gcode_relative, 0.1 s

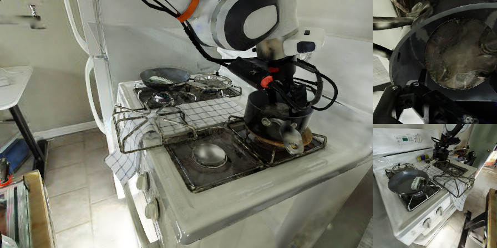R 729 -151 103, 36 -16 -92, 37 93 -1, 86. Camera 224 -375 348, 52 67 -53, 81 -59 4

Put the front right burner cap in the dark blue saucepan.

G91 G1 X0.1 Y0.0 Z-2.7 A0.0 B0.0 C0.0 S45.8
